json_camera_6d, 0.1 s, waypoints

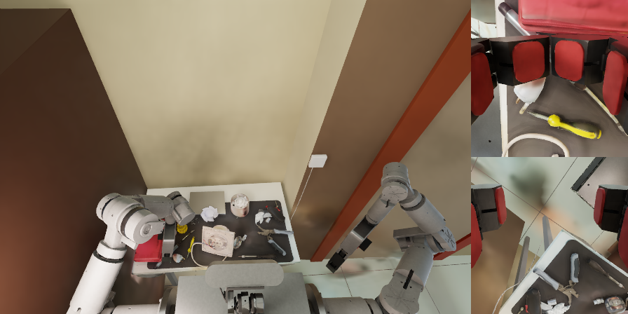R 436 415 1046, -6 71 70, -76 42 -49, 106. L -331 453 1217, -24 67 70, -5 -73 68, 1. Camera 1259, 1 -66 -75
{"right": {"position": [0.436, 0.415, 1.046], "rotation": [0.642, 0.568, -0.516, -0.765, 0.421, -0.488], "gripper": 0.106}, "left": {"position": [-0.331, 0.453, 1.217], "rotation": [-0.970, -0.129, -0.208, -0.050, -0.728, 0.683], "gripper": 0.001}}

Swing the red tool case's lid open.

{"right": {"position": [0.436, 0.415, 1.046], "rotation": [0.642, 0.568, -0.515, -0.764, 0.422, -0.488], "gripper": 0.106}, "left": {"position": [-0.332, 0.461, 1.228], "rotation": [-0.966, -0.172, -0.193, -0.007, -0.729, 0.685], "gripper": 0.000}}
